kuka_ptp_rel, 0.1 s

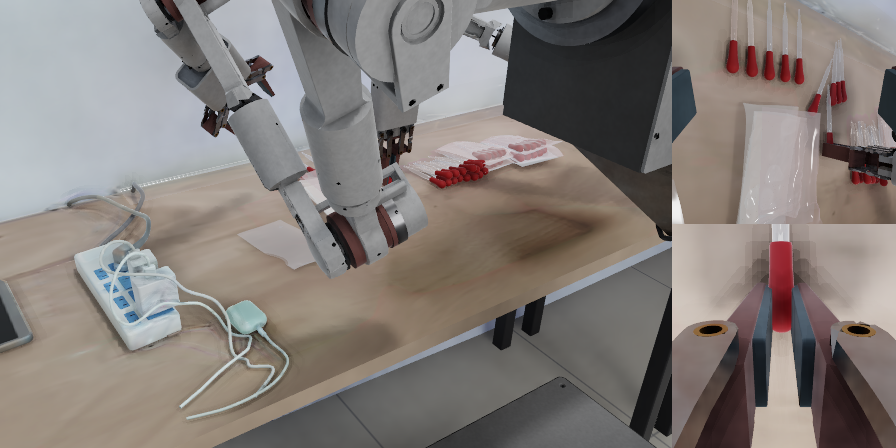R joints 149 -96 -130 -61 30 107 41, 523 -53 22, 8 0 -100, -2 -100 0, 8. L joints -107 -110 92 -121 -16 104 -23, 574 187 179, 47 -57 -67, 1 -75 66, 77. Camera -372 612 569, 74 -45 -50, -53 -85 -1

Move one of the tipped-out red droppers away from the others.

R: PTP_REL {A1 0.14, A2 0.09, A3 0.18, A4 -0.54, A5 0.07, A6 0.63, A7 0.07}
R: GRIP(3.3)
L: GRIP(77.8)
